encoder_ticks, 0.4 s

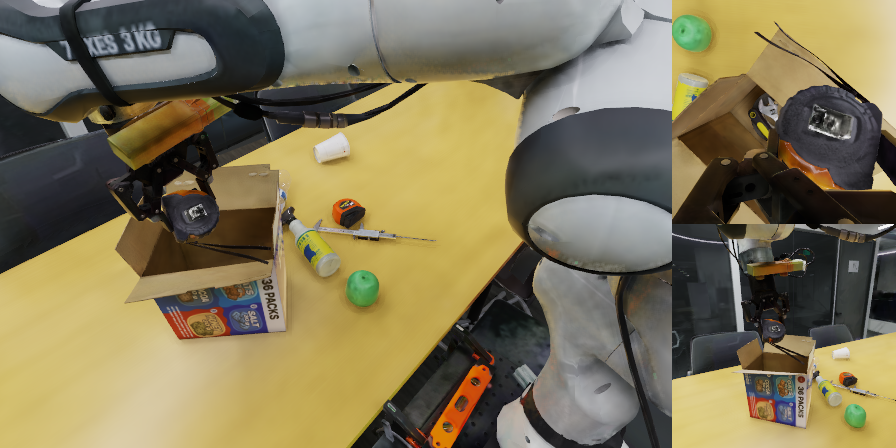R joints 77 22 -57 -88 11 92 12, 523 275 403, -10 -15 -98, -12 98 -13, 72. Camera 57 422 780, 54 -51 -67, -69 -73 0
2921,2293,1402,1048,2176,3095,2187,72

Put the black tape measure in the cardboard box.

2706,2431,1408,1243,2333,3078,2278,32
